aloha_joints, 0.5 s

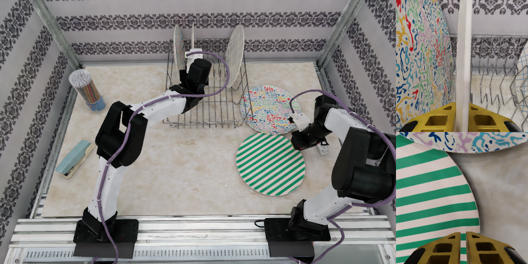R joints -15 94 55 -44 -8 -35, 289 -360 46, 14 10 -99, 33 -94 -4, 3. L joints -34 128 98 6 -37 -14, 556 24 178, 94 6 -33, 6 -100 -1, 4. Camera -111 1 849, 50 1 -87, -1 -100 -1
[-0.585, 2.241, 1.713, 0.102, -0.642, -0.252, 0.04, -0.267, 1.646, 0.966, -0.775, -0.138, -0.607, 0.03]

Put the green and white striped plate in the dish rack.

[-0.625, 2.188, 1.632, 0.069, -0.684, -0.353, 0.33, -0.267, 1.646, 0.966, -0.775, -0.138, -0.607, 0.02]
